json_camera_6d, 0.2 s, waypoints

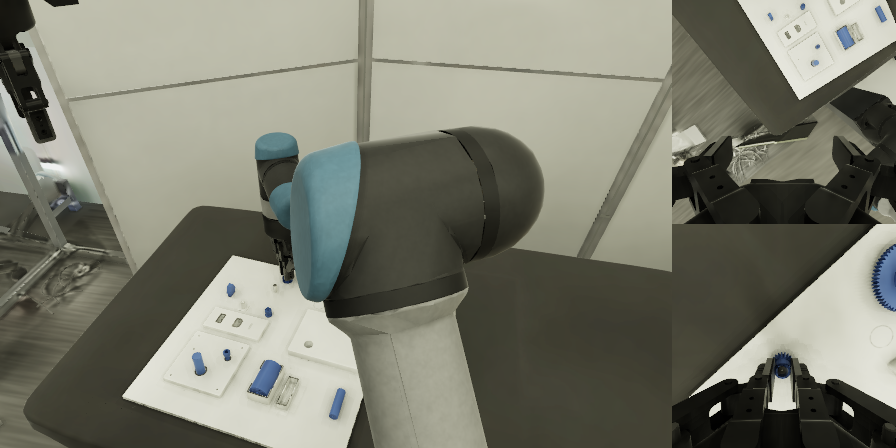R -105 96 979, 0 80 59, 49 52 -70, 14. L -365 -122 561, -1 81 59, 63 46 -62, 85. Camera 700, 0 -80 -60
{"right": {"position": [-0.105, 0.096, 0.979], "rotation": [0.874, -0.289, 0.392, 0.487, 0.519, -0.703], "gripper": 0.014}, "left": {"position": [-0.365, -0.122, 0.561], "rotation": [0.775, -0.369, 0.513, 0.631, 0.460, -0.624], "gripper": 0.085}}

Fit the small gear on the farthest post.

{"right": {"position": [-0.105, 0.097, 0.979], "rotation": [0.873, -0.289, 0.392, 0.487, 0.519, -0.703], "gripper": 0.003}, "left": {"position": [-0.365, -0.122, 0.561], "rotation": [0.775, -0.369, 0.513, 0.631, 0.460, -0.624], "gripper": 0.085}}
